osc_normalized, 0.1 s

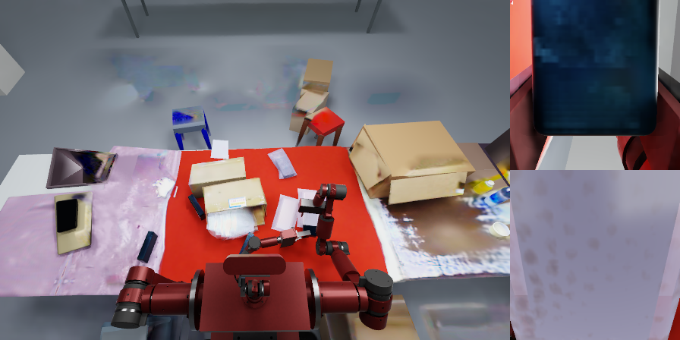R 426 -305 151, 1 0 -100, -14 -99 0, 91. L 335 -278 119, 20 -98 -1, -1 -1 100, 34. Camera -90 -1 1381, 55 0 -83, -1 -100 0

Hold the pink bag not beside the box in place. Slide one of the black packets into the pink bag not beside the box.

[-0.010, 0.003, 0.001, 0.000, 0.000, 0.000, -0.52, 0.014, 0.002, 0.002, 0.000, 0.000, 0.000, 0.69]
